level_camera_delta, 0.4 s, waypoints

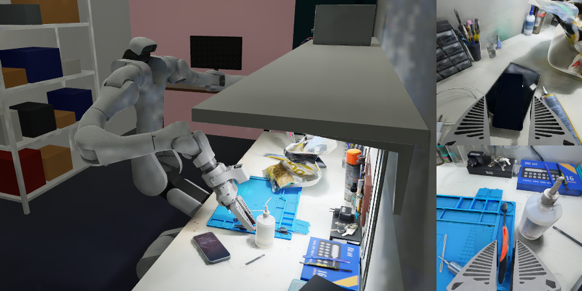R 111 679 1082, 56 82 -11, -19 0 -98, 34. L 423 621 1791, 36 73 -58, -85 0 -53, 91. Base. Camera 709, 0 34 94, 100 0 0

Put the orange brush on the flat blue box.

R500503501500500500466 L500500500500500500501 B500500500
